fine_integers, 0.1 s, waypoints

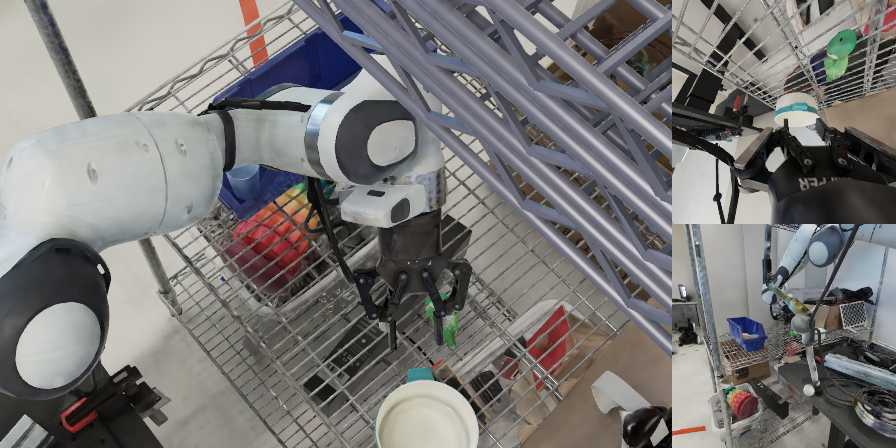R 657 -46 105, -37 -60 -71, 85 -52 0, 52. Camera 357 -274 1140, 28 35 -89, 79 -61 0
65694,-4551,10458,22718,12786,-9372,5246

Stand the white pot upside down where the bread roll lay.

65765,-5772,6512,22949,12410,-9545,5153
